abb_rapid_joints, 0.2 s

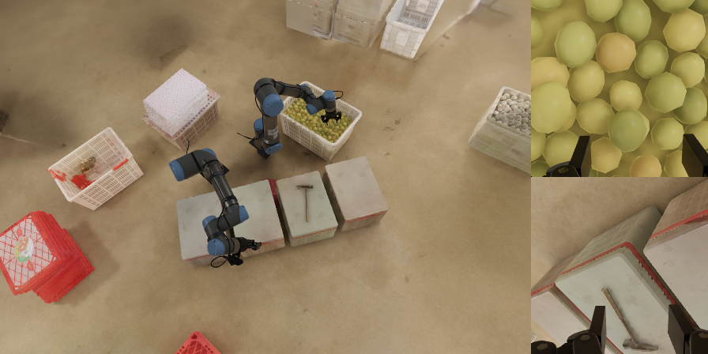R joints -109 -121 -57 -92 127 47, 709 -259 500, 6 60 -80, -78 -46 -41, 43. L joints -21 -93 -125 -43 87 -70, 209 666 268, 7 16 -98, 47 86 17, 62. Camera 1175 -363 2165, -41 19 -89, 54 84 -7
T_ROB_R: MoveAbsJ [-109.0,-120.7,-57.0,-91.6,127.0,46.8], vmax, fine, tool0;
T_ROB_R: g_MoveTo 42.8;
T_ROB_L: MoveAbsJ [-21.2,-92.9,-124.9,-42.7,87.4,-70.2], vmax, fine, tool0;
T_ROB_L: g_MoveTo 61.8;

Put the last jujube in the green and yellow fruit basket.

T_ROB_R: g_MoveTo 42.6;
T_ROB_L: MoveAbsJ [-21.2,-91.7,-124.0,-44.7,87.4,-70.2], vmax, fine, tool0;
T_ROB_L: g_MoveTo 61.9;
